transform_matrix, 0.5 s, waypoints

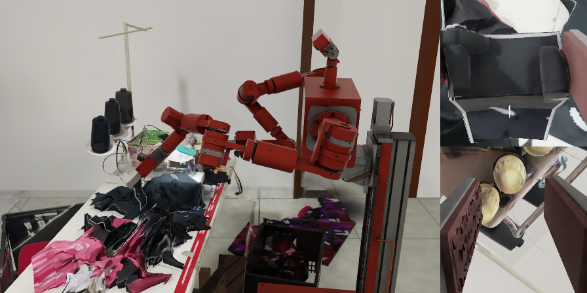R 423 -271 182, 100 -3 -6, 6 67 74, 28. L 650 129 178, 66 -12 -74, -17 -99 1, 50. Camera 124 1705 904, 13 -93 -34, -99 -14 0
right matrix: -0.016 0.064 0.998 0.423 0.746 0.665 -0.031 -0.271 -0.666 0.744 -0.059 0.182; gripper: 0.028
left matrix: 0.728 -0.168 0.665 0.650 -0.116 -0.986 -0.122 0.129 0.676 0.012 -0.737 0.178; gripper: 0.050

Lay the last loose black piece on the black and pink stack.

left matrix: 0.684 -0.145 0.715 0.725 -0.073 -0.989 -0.131 0.155 0.726 0.037 -0.687 0.084; gripper: 0.047
